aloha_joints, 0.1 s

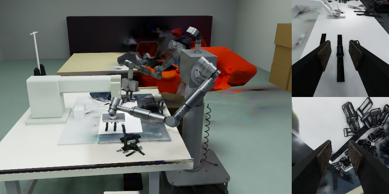R joints 118 -75 -89 -97 39 112 -25, 438 -375 51, 9 0 -100, 78 -63 7, 30. L joints 45 94 -79 -61 -76 72 69, 557 108 52, -2 -81 -59, -100 2 0, 34. Camera 504 1777 839, -9 -93 -34, -99 10 0
[0.778, 1.645, -1.382, -1.062, -1.328, 1.251, 1.206, 0.44, 2.067, -1.310, -1.549, -1.687, 0.688, 1.957, -0.437, 0.39]

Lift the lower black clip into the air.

[0.778, 1.645, -1.382, -1.062, -1.328, 1.251, 1.206, 0.44, 1.929, -1.237, -1.393, -1.639, 0.726, 1.952, -0.603, 0.38]
